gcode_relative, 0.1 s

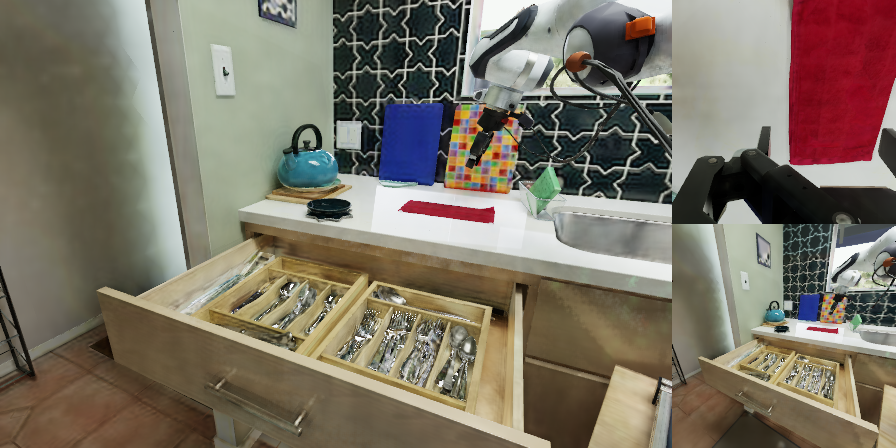R 586 -471 133, 26 12 -96, -26 96 5, 81. Camera 131 530 310, 68 -66 -33, -70 -72 0

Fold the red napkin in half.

G91 G1 X-8.9 Y1.9 Z8.3 A-0.5 B-0.1 C0.1 S88.2
